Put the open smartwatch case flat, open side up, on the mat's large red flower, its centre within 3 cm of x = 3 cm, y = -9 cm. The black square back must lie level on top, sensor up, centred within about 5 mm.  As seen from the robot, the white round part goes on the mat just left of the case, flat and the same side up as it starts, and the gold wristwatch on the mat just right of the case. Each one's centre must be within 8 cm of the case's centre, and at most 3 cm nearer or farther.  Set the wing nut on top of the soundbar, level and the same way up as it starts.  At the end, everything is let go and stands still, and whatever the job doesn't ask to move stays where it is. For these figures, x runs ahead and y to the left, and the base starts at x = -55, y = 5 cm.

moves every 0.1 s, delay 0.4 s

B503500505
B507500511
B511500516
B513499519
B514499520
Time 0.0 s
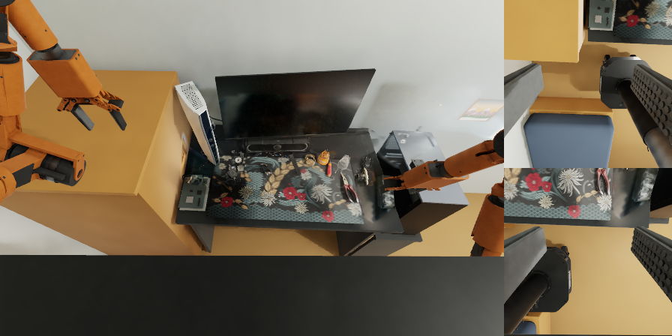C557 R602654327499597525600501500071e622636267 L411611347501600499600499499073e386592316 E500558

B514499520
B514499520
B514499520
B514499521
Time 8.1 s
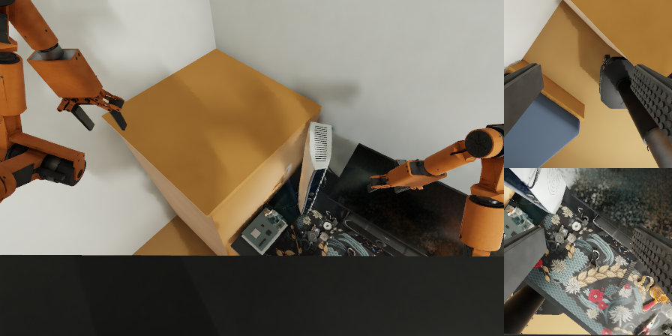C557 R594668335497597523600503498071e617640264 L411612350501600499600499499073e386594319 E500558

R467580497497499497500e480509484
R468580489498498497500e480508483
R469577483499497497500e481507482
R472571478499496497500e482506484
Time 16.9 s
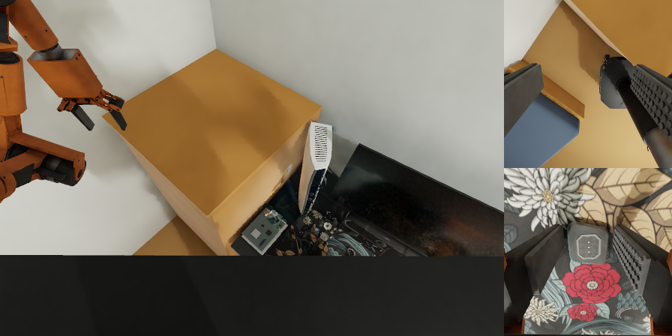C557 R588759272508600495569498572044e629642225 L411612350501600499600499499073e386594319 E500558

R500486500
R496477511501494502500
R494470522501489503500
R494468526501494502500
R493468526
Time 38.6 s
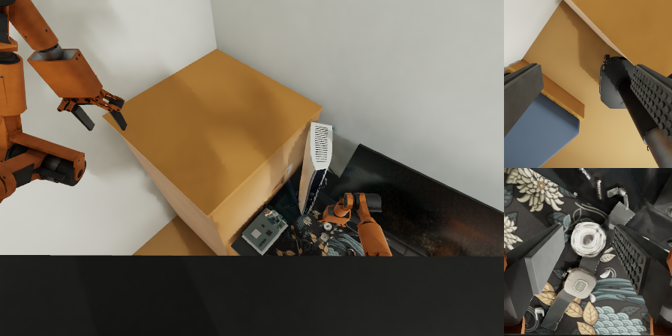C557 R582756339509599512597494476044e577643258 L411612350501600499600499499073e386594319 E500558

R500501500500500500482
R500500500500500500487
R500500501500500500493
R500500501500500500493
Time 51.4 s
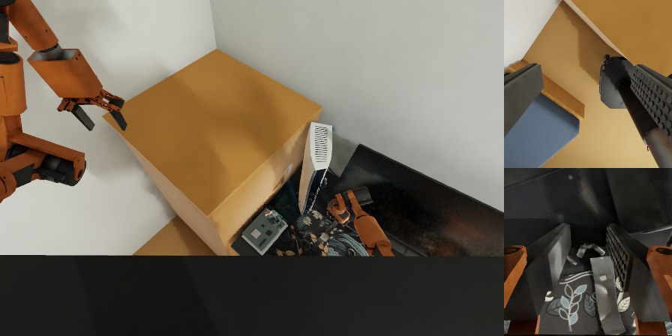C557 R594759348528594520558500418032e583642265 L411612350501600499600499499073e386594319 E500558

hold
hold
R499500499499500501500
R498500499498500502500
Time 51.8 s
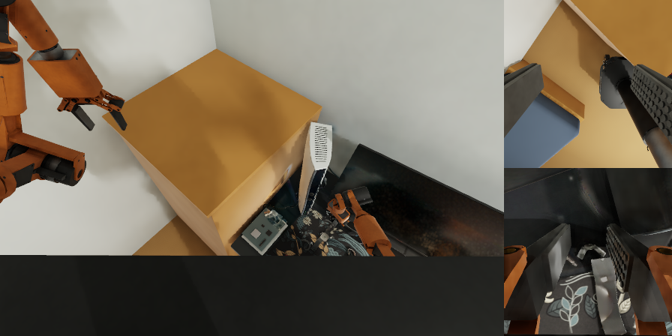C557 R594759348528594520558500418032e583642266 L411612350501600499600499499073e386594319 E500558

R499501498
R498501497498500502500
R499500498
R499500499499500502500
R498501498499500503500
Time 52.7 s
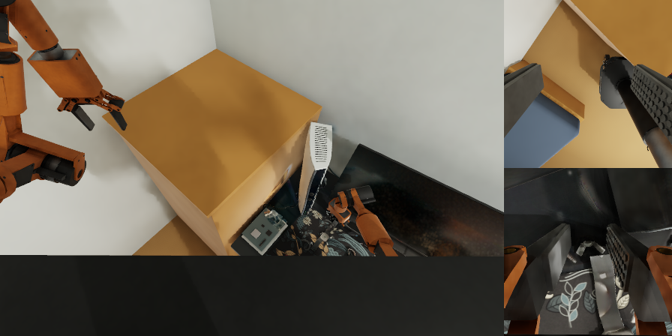C557 R593759348523596517558500419032e584642267 L411612350501600499600499499073e386594319 E500558

hold
hold
R499500498
R499501498
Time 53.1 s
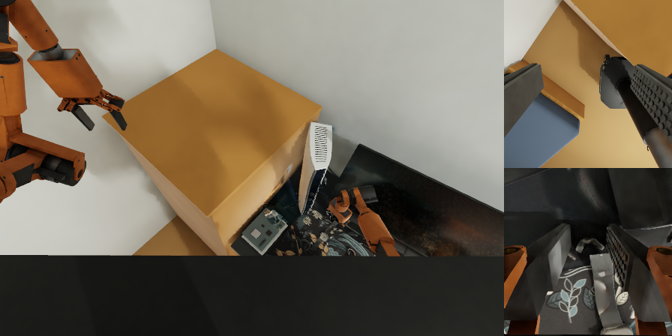C557 R593759347522596516558500419032e584642267 L411612350501600499600499499073e386594319 E500558

R499501498
R498500498
R498501498
R499501498
R499501498
R499501498
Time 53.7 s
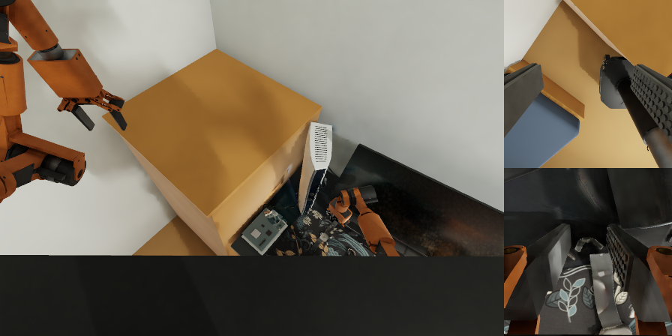C557 R593759347522596516558500418032e584642266 L411612350501600499600499499073e386594319 E500558

hold
hold
hold
R499500499500500500486
R499500500500500500486
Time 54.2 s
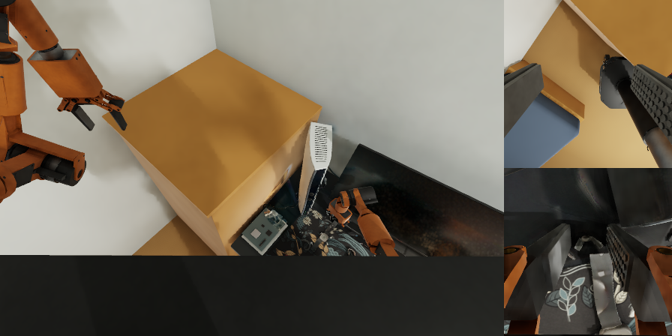C557 R593759347522596516558500419032e584642266 L411612350501600499600499499073e386594319 E500558

R500500500500500500490
R499501500500500500494
R499500500500500500494
R500500500500500500494
R498488499500500500504
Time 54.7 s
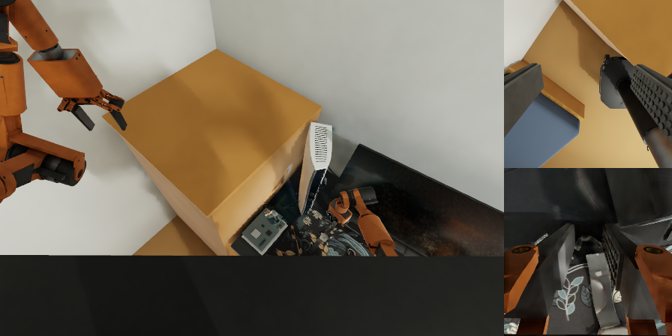C557 R593759346523596516558500419025e584642265 L411612350501600499600499499073e386594319 E500558

R495475497
R487466487
R480461478
R477461473
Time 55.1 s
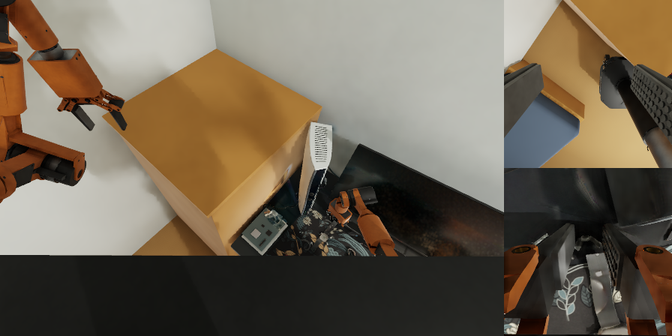C557 R592758345523596515558499418025e583643263 L411612350501600499600499499073e386594319 E500558

R477460474
R477460474
R477460474
R486477485
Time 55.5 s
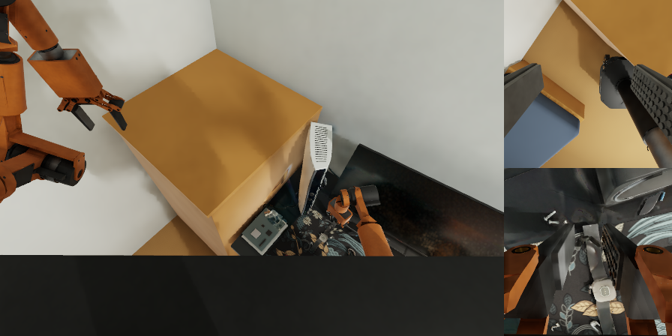C557 R585741338522596515557500418025e578645251 L411612350501600499600499499073e386594319 E500558

R496495495
hold
hold
hold
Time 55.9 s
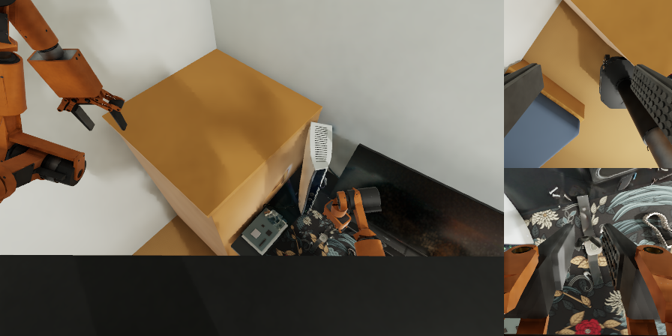C557 R576727329522596515558500418025e573646241 L411612350501600499600499499073e386594319 E500558

R504501502e505501499
R517504504503499499500e517504496
R534508506505497497500e535507490
R548511504506495496500e551507487
R559512502507494495500e564504482
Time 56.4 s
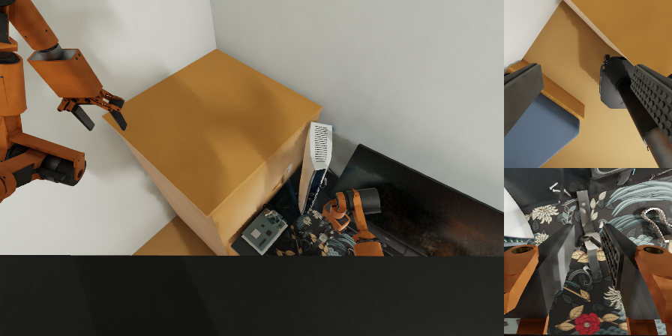C557 R577727329522596515558499418025e576646239 L411612350501600499600499499073e386594319 E500558

R566513496507493495500e574499478
R569512488505491495500e581492476
R571511479503491496500e584483474
R570509471501491497500e583474473
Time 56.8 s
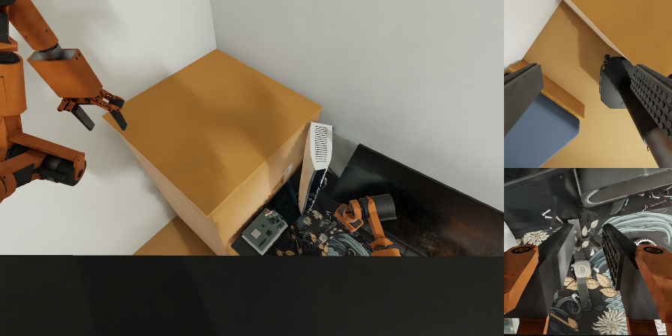C557 R598732331526593527564504423025e598647234 L411612350501600499600499499073e386594319 E500558

R567506464500492497500e578466474
R562503460498493498500e570462476
R555501459497494499500e559460480
R547498463497496499500e547463484
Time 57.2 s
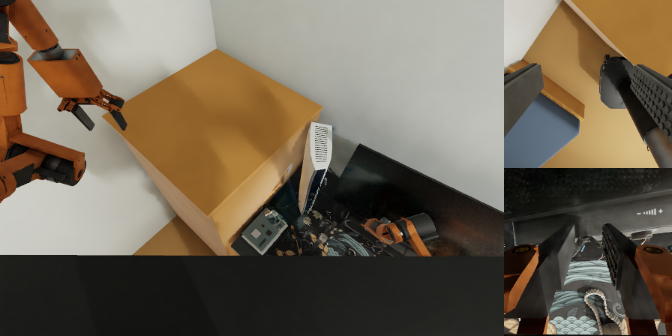C557 R623736323526591534573504432025e626641225 L411612350501600499600499499073e386594319 E500558

R535498470497498499500e534471490
R521498482e519482495
R509499494e507493498
R502500499
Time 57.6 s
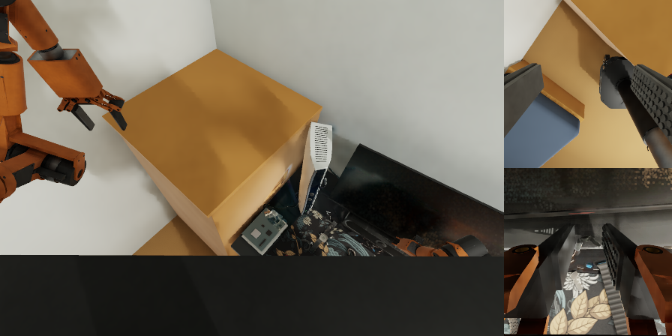C557 R645737306525591533578501438024e650628216 L411612350501600499600499499073e386594319 E500558

hold
hold
hold
R501502505
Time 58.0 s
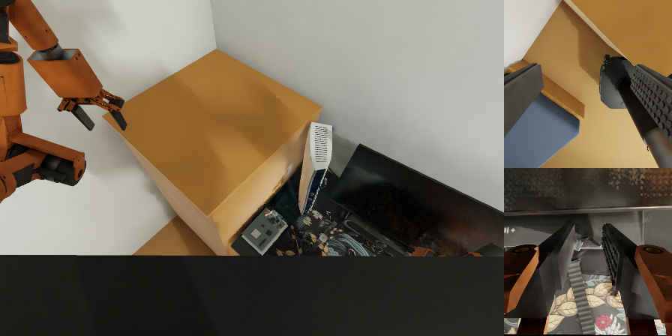C557 R651736302525591532579500438024e657622215 L411612350501600499600499499073e386594319 E500558

R502504510
R502504508
R501506504
R501509501
R500506500
R500504500
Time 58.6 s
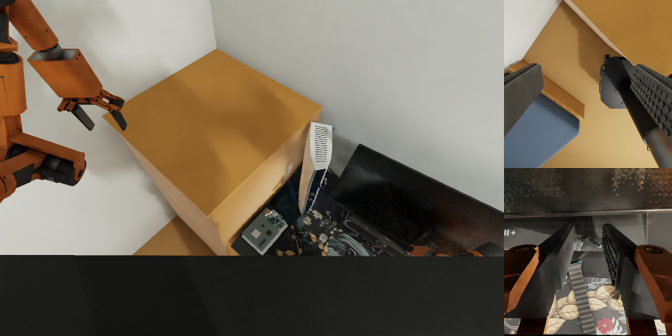C557 R651737305525591532579500438024e656623216 L411612350501600499600499499073e386594319 E500558

R500504500
R499502500500500500514
R500500500500500500511
R500501500500500500508
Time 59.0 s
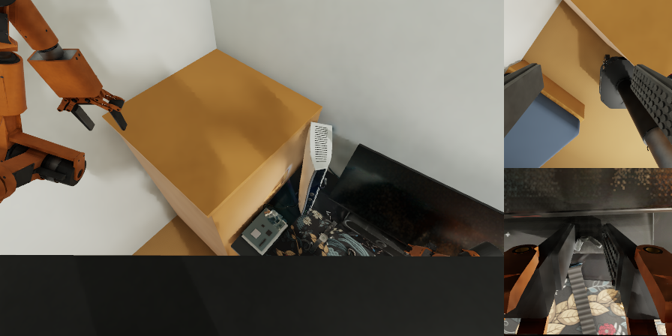C557 R651740304525592532579500438024e655624216 L411612350501600499600499499073e386594319 E500558

hold
hold
hold
R500493500
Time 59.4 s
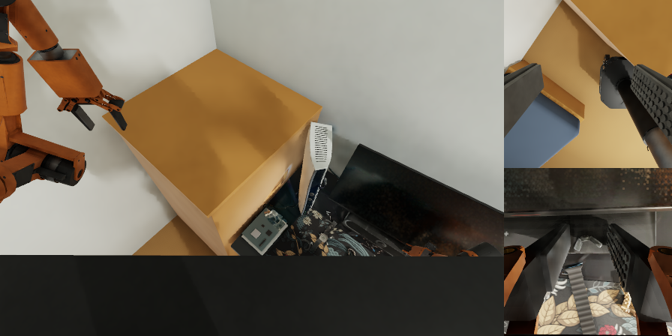C557 R651741305525592532579500438033e655624216 L411612350501600499600499499073e386594319 E500558

R500486500
R500482493496502503524
R499480485493504506524
R501488490496503504517
R502497497499501500505
R500500500
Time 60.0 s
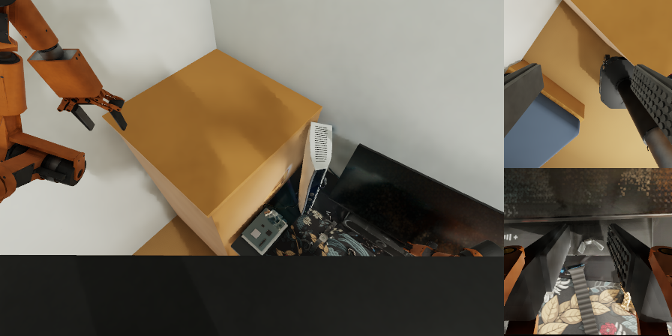C557 R651736304523593529578500437040e657622216 L411612350501600499600499499073e386594319 E500558

hold
hold
hold
R497516480496502504500e498500495
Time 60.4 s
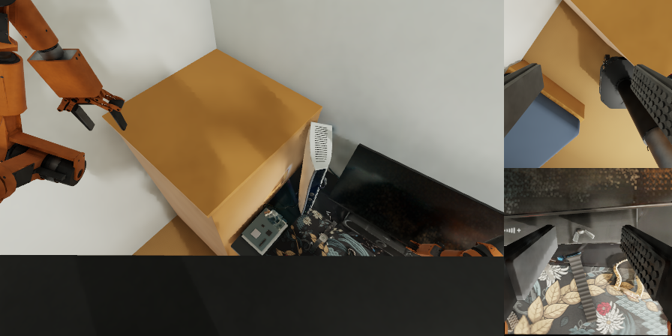C557 R651732302521594526576500436056e660619216 L411612350501600499600499499073e386594319 E500558

R492543441490507510500e495501485
R492547432489508510500e494501482
R496523463494504504500e496501491
R500505491
hold
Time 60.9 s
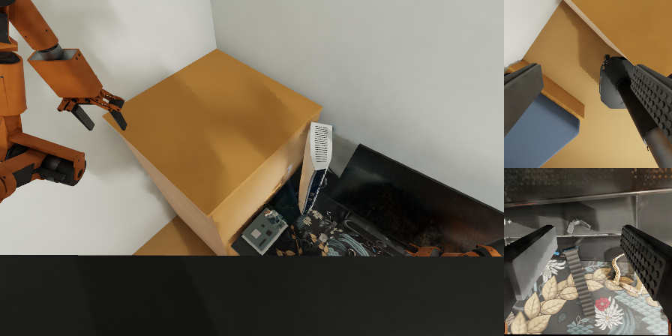C557 R649741291516597518574501432056e659620214 L411612350501600499600499499073e386594319 E500558

hold
hold
R502501501500498500466
R504502501500496500466
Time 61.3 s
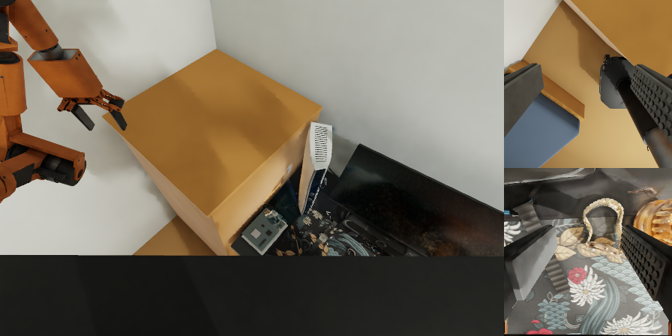C557 R649747280513598512571499429056e658620211 L411612350501600499600499499073e386594319 E500558

R501506501500497500475
R499510501500499500494
R498513501
R499514500
R499509500
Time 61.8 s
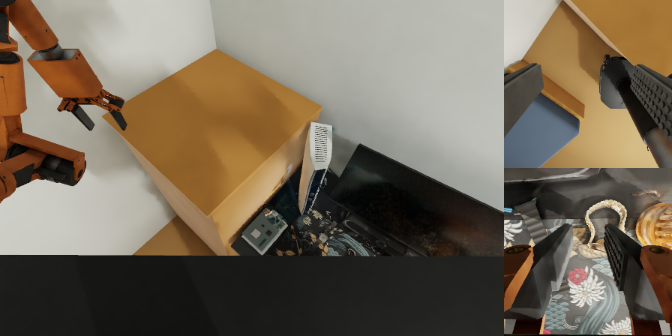C557 R649748281512598513573500432018e658620211 L411612350501600499600499499073e386594319 E500558

R499508500
R500510500
R499507500
R499504501
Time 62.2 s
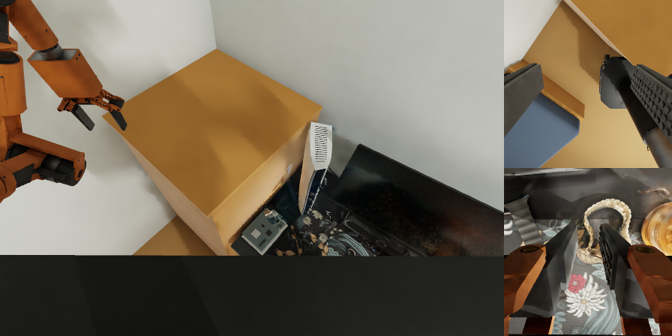C557 R649753281512598513573500432020e656622212 L411612350501600499600499499073e386594319 E500558

R500504500
R500502500500500500480
R500500500500500500480
R500500500500500500489
